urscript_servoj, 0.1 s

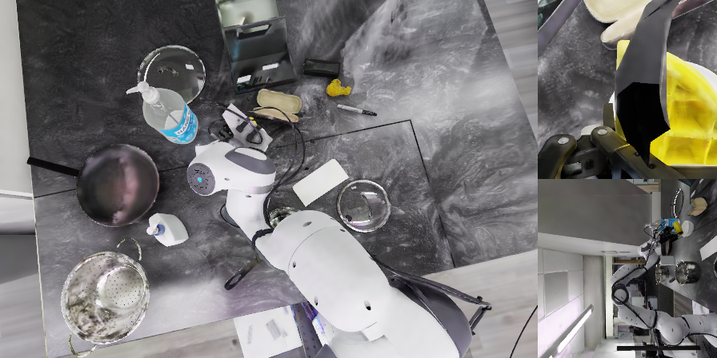R joints 6 16 15 -118 -55 140 -63, 632 153 89, 45 -33 -83, -79 -58 -19, 77. Camera 364 145 935, 15 -2 -99, -23 -97 -2
servoj([0.0999, 0.2863, 0.2640, -2.0662, -0.9567, 2.4450, -1.1078])
rq_move(37)

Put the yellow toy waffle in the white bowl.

servoj([0.1152, 0.3434, 0.2428, -2.0449, -1.0412, 2.4754, -1.0249])
rq_move(149)
